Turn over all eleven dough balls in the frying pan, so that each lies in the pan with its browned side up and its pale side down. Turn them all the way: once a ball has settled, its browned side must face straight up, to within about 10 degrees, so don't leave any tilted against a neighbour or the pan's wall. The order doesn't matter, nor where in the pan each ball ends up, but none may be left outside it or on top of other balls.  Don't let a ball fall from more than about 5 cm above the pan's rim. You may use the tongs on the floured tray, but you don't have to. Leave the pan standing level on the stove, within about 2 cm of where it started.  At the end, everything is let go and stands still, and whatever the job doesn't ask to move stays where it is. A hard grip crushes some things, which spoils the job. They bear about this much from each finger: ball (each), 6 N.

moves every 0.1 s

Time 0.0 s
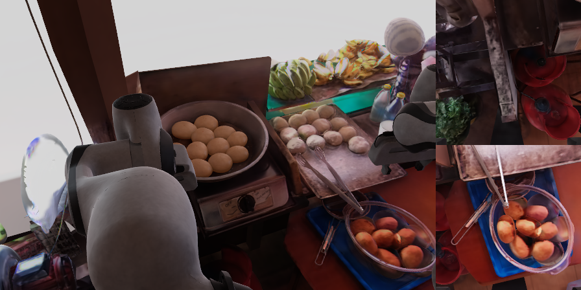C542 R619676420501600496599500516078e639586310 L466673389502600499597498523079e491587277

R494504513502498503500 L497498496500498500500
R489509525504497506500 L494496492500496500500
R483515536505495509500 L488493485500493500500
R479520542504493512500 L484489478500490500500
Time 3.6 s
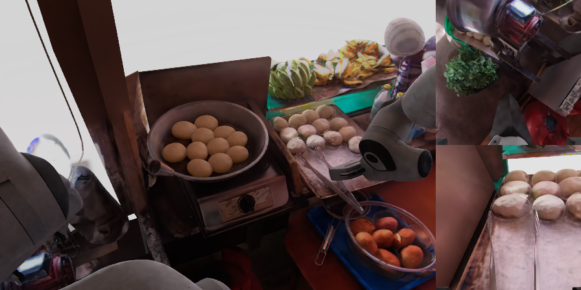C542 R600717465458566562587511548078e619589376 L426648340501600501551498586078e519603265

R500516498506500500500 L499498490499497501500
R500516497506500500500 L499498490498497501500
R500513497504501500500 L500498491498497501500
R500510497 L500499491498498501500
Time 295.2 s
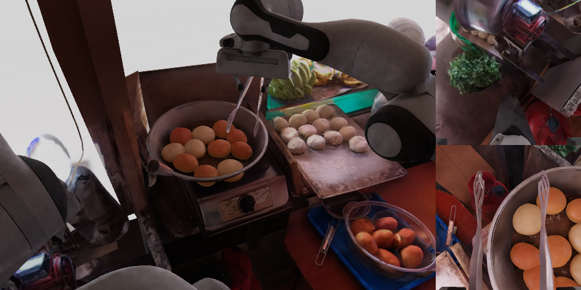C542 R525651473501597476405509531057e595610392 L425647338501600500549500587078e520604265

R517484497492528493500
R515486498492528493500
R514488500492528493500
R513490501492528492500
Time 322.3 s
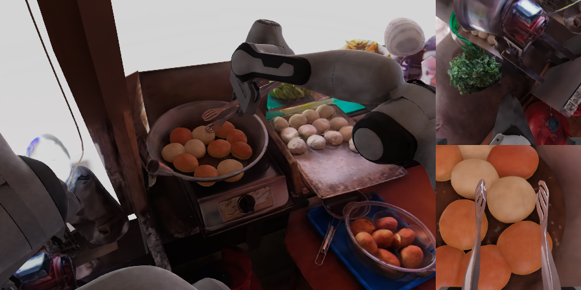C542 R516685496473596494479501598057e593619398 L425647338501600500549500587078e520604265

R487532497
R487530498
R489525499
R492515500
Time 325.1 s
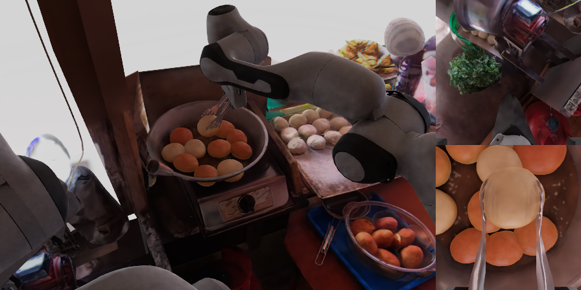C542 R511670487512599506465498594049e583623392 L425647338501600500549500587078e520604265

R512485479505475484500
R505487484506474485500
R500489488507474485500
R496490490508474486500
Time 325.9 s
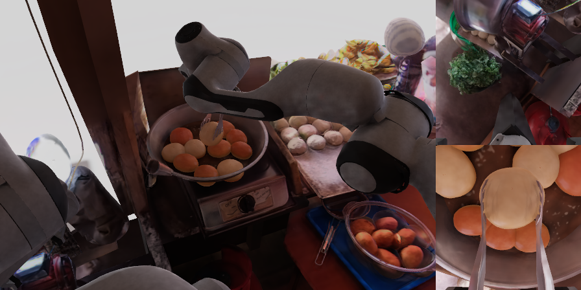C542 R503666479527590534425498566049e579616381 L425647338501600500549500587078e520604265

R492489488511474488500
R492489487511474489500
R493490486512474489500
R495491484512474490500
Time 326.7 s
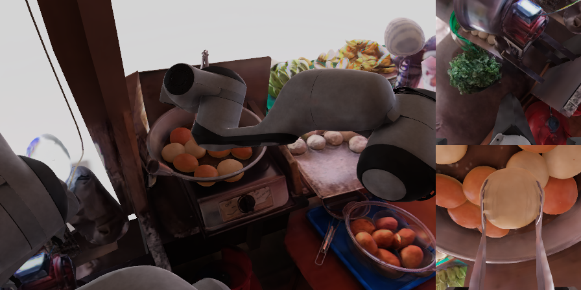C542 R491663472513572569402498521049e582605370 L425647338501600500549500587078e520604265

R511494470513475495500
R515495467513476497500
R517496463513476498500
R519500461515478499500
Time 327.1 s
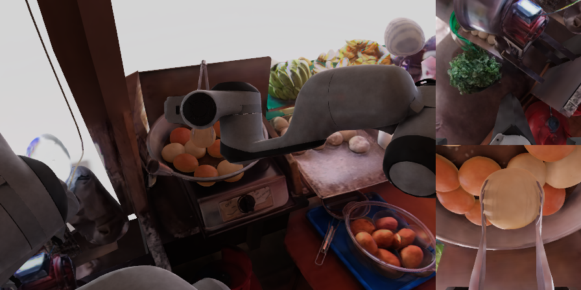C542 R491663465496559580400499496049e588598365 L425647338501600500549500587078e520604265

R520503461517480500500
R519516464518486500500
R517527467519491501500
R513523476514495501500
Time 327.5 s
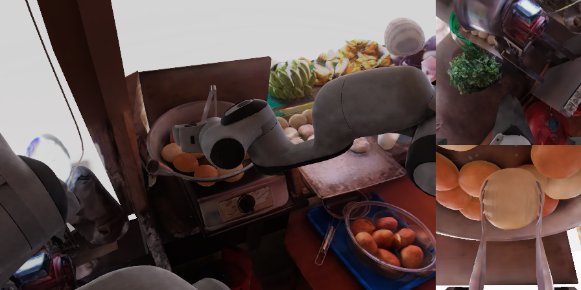C542 R495669456483544588402499482049e592594360 L425647338501600500549500587078e520604265

R510525479516497502500
R508525482520499502500
R506520487519499502500
R504524486519500502500
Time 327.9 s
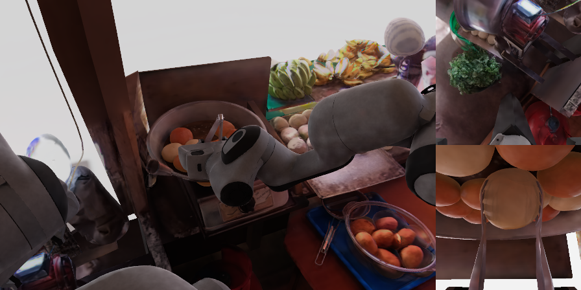C542 R498678450481529594402499480049e590595357 L425647338501600500549500587078e520604265

R502524487520499502500
R501519490519499502500
R500515491516499502500
R499507495511499501514
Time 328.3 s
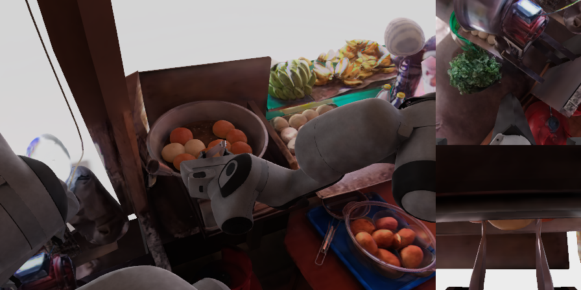C542 R498685447481514597402499481053e584598355 L425647338501600500549500587078e520604265

R499501498507499500507
R500498500504498499500
R501497501504498499495
R501496501504498499500
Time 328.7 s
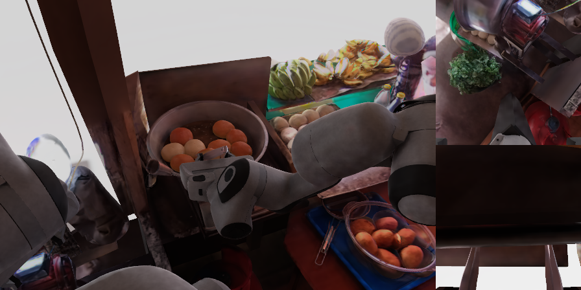C542 R498685447481512597402499481059e583599355 L425647338501600500549500587078e520604265

R501496500503498499495
R501497500
R501498499
R501498499
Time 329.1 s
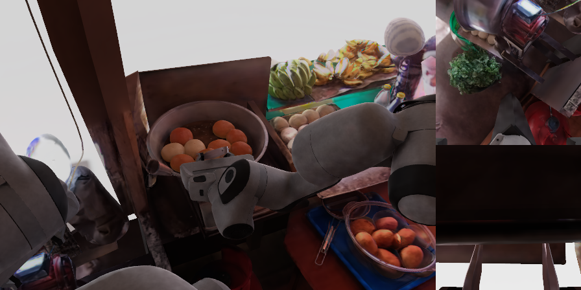C542 R498685447480510597402501480057e583598355 L425647338501600500549500587078e520604265

R500482503496500500500
R499466506491500499500
R498449512483500497500
R498437517477501495500
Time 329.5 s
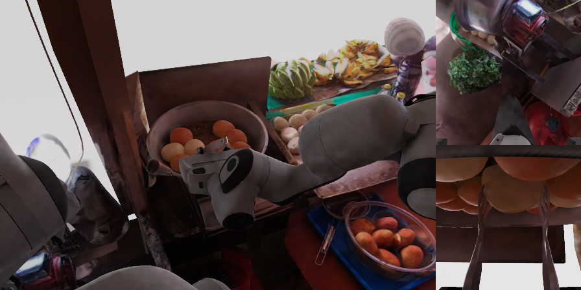C542 R498678448480517597402500480057e587596355 L425647338501600500549500587078e520604265

R497439521474501495500
R496448521474500495500
R494467521475499495500
R491483520475498495500
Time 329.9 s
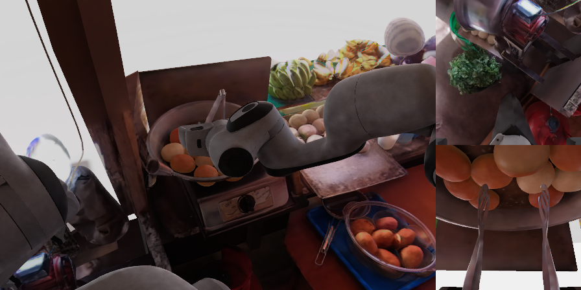C542 R499663455484542590402501482057e597591358 L425647338501600500549500587078e520604265

R488495520475498496500
R485499521476497496500
R483503521478497497500
R482505521482497498500
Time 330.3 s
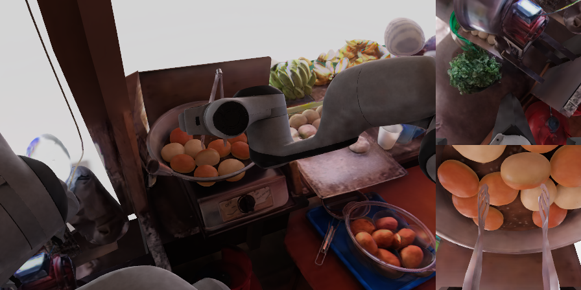C542 R499663459488563577402502483057e597591362 L425647338501600500549500587078e520604265

R482507519485497500500
R483506516488497501500
R484505514490497501500
R485503512492497501500
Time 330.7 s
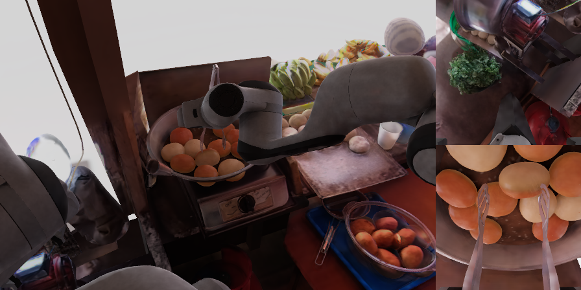C542 R498666462489572569402502482057e595594365 L425647338501600500549500587078e520604265

R485502512492497501500
R486502512492497501500
R487500511494498501500
R488498510496498501500
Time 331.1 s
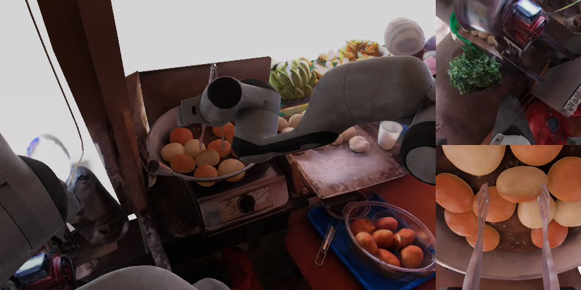C542 R497668464489575565402502481057e594595367 L425647338501600500549500587078e520604265

R489497508497498501500
R489496506497498501500
R489495505498498501500
R490494505498498502500
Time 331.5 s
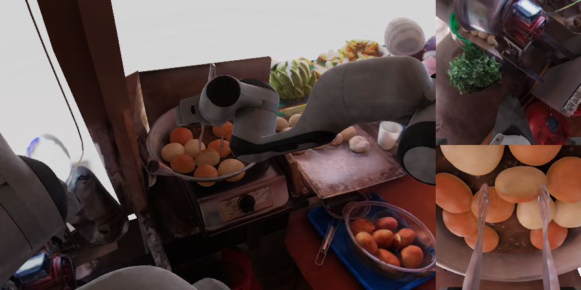C542 R497669464489576564402502481057e593596368 L425647338501600500549500587078e520604265

R491495506
R494497505
R497500503
R498501501
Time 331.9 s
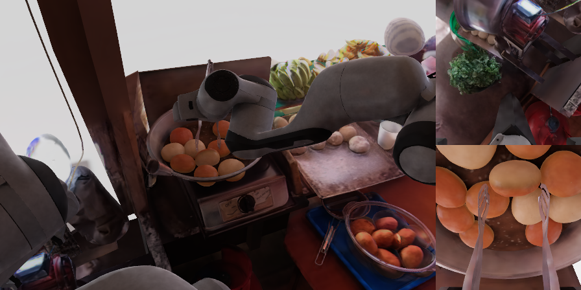C542 R494667466487577563402500480057e593597369 L425647338501600500549500587078e520604265

hold
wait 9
R502499499
R502499499
R502500499
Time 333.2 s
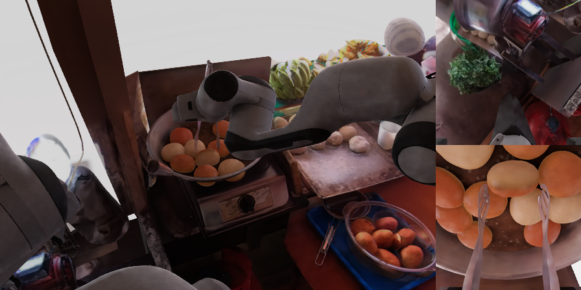C542 R494668466487577563402500479057e592597369 L425647338501600500549500587078e520604265

R502500499
R502500499
R502500499
R502507495502500500500
R501514492504500500500
R501520492504500500500
R501523493504501500500
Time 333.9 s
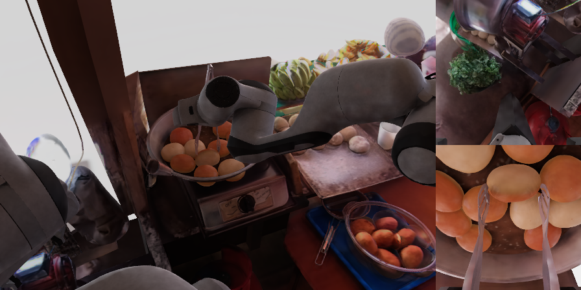C542 R494671465486576563402500479057e592597369 L425647338501600500549500587078e520604265

R500519495503501500500
R499517499503501500500
R498516501503501500500
R497516501503501500500
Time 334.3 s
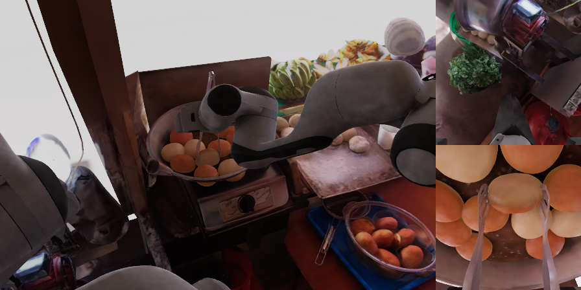C542 R495675464486576563402500479057e591597369 L425647338501600500549500587078e520604265

R496515501503501500500
R496515501503501500500
R496514501503501500500
R496513501503501500500
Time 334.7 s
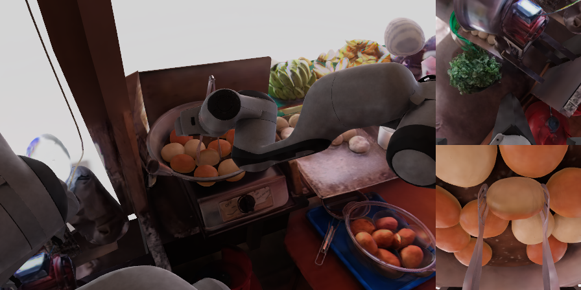C542 R495678464486576563402500479057e590598369 L425647338501600500549500587078e520604265

R496511501503501500500
R496510501503501500500
R496508501503501500500
R496506501503501500500
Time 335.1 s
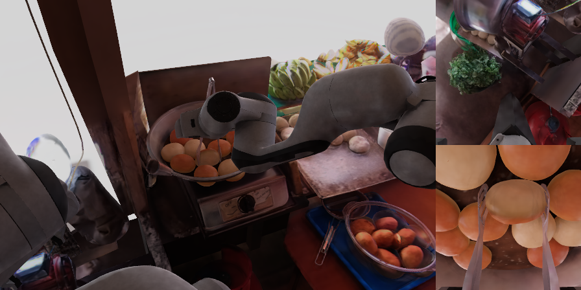C542 R495679464487577563402500479057e590599369 L425647338501600500549500587078e520604265

R496505501504501500500
R496505501504501500500
R496505501503501500495
R496505501502500500495
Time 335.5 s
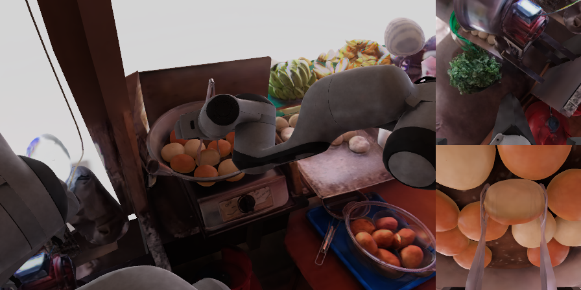C542 R495680463487575564402500480054e589599369 L425647338501600500549500587078e520604265

R497503501502500500495
R498501502501500501495
R498499502501500501495
R498498502500500500495
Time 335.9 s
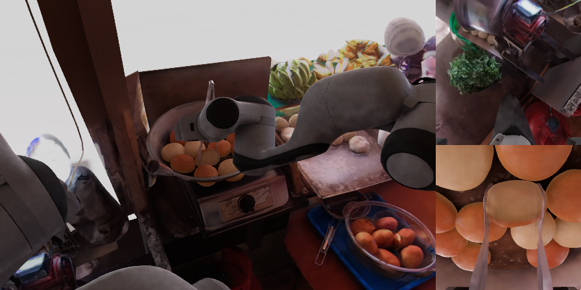C542 R495681463487575565402500479049e589599369 L425647338501600500549500587078e520604265

R499499502500500500495
R499499501500500500495
R499500501500500500509
hold
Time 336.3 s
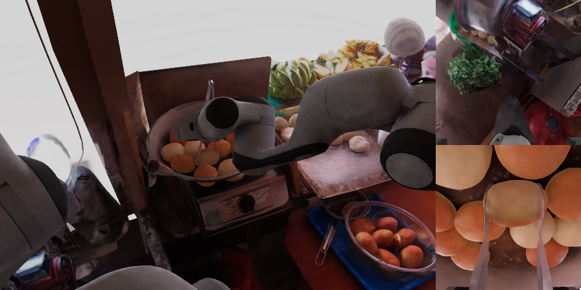C542 R494681464486574565402500479049e589599369 L425647338501600500549500587078e520604265

hold
hold
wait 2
R502487495505500501500
R503473491511501502500
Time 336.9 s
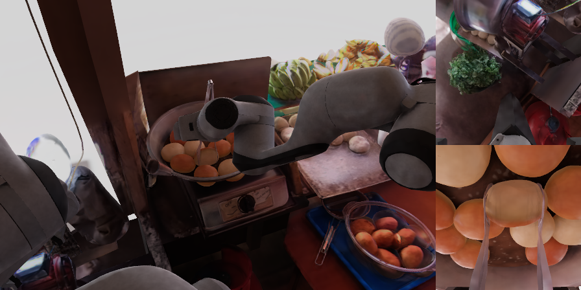C542 R494680464486573567402501479049e589599369 L425647338501600500549500587078e520604265

R505459483517504503500
R507448476521507504500
R510466473520513503500
R514489472517518502500
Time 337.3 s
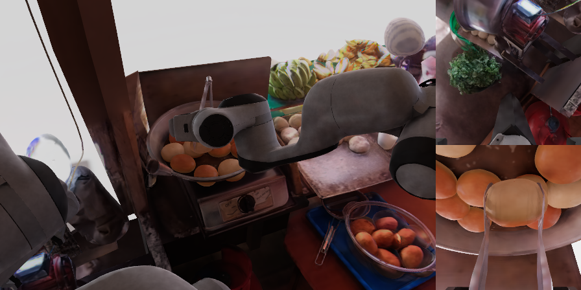C542 R492668460490556582401500487049e588597362 L425647338501600500549500587078e520604265

R515517472517514502500
R514535474519509501500
R512533481516504500500
R511533484516502499500
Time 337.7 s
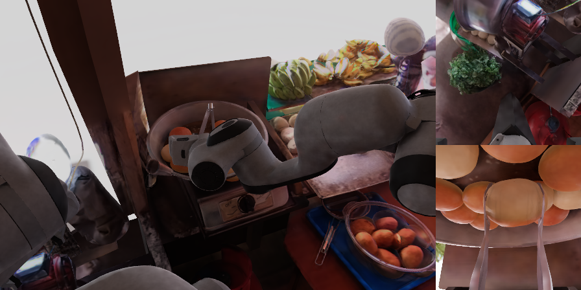C542 R494676453496539592400500496049e585598357 L425647338501600500549500587078e520604265

R509528485517502499500
R509521487515502500500
R508517488513501500500
R508509492508501499514
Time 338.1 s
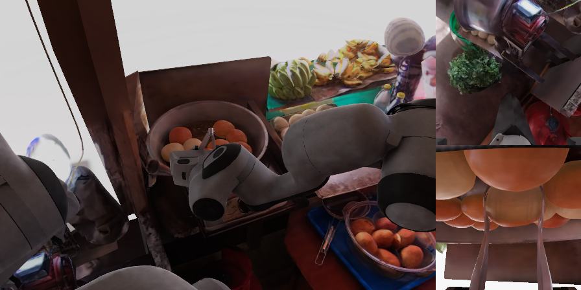C542 R494683450496525597400499496054e580601354 L425647338501600500549500587078e520604265

R509503496504501499507
R509499498
R509498499501501499495
R509498498
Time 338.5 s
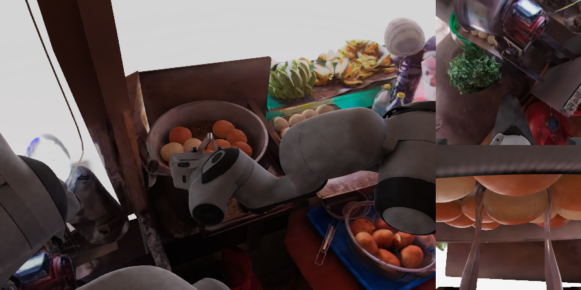C542 R494684450497524597400500497059e579602353 L425647338501600500549500587078e520604265

R508499497
R508499496
R507499496
R506499496
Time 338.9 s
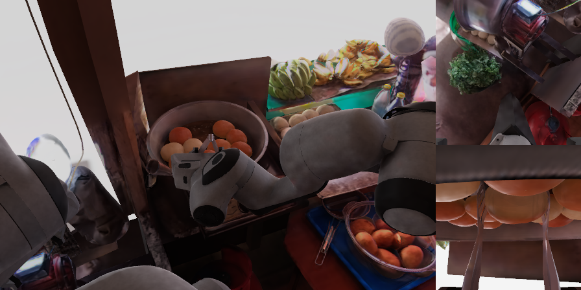C542 R495684449497523597400501497058e579602353 L425647338501600500549500587078e520604265

R504498497
R503498499
R502482504495500500500
R500466508490500500500
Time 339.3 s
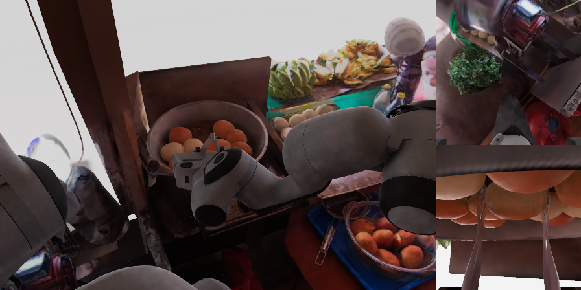C542 R496682449498523597400500497058e581600353 L425647338501600500549500587078e520604265

R499452514482500499500
R499444519475500499500
R498448524472499500500
R495457526472498500500
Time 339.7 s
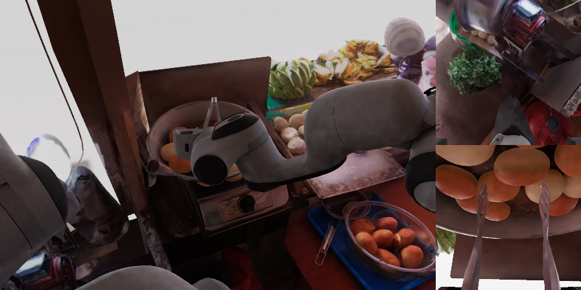C542 R498667454499543590400501499058e590594356 L425647338501600500549500587078e520604265

R493475526473498500500
R489490526474498500500
R486501526474498500500
R484504527474498501500
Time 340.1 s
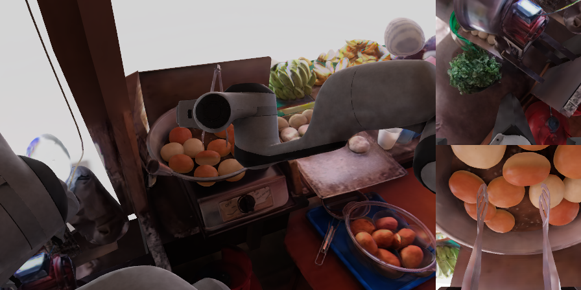C542 R500661459501566575400502500058e594593360 L425647338501600500549500587078e520604265

R482508530474497501500
R482511533475498501500
R483515532477498500500
R482517529480498501500
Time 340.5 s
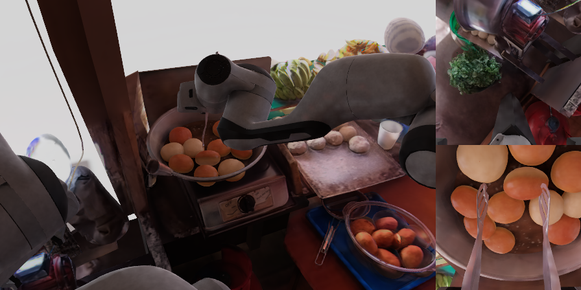C542 R500663465501583556400502499058e593595366 L425647338501600500549500587078e520604265

R481518525484498501500
R482515521487498502500
R483514518489498502500
R484512516490498502500
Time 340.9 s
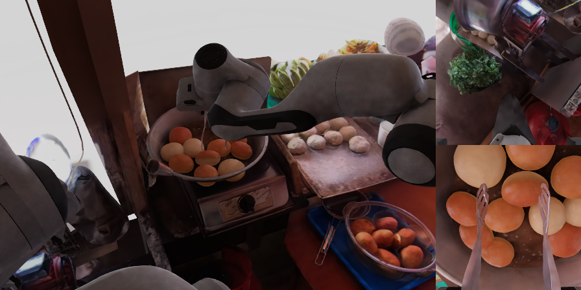C542 R499666469502588547400502499058e590599371 L425647338501600500549500587078e520604265

R485511515490498502500
R486511515491498502500
R487511515491498503500
R487509514493498503500
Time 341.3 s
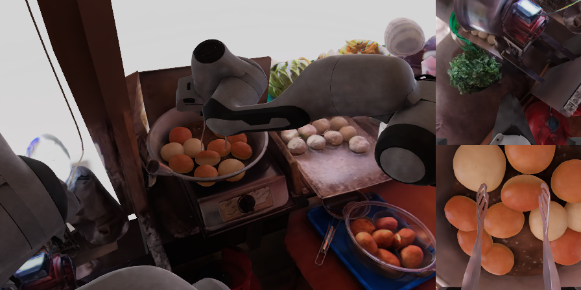C542 R499669470503591541400503499058e588602374 L425647338501600500549500587078e520604265

R487507513494498503500
R487505511496498503500
R487504510496498504500
R488504509496498504500
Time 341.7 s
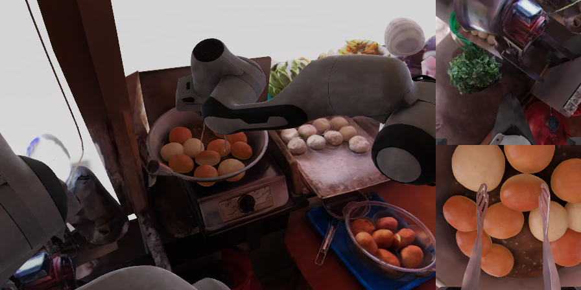C542 R498669471502592540400503498058e588603375 L425647338501600500549500587078e520604265

R489504509496498504500
R490502510497499503500
R491499509
R492495506
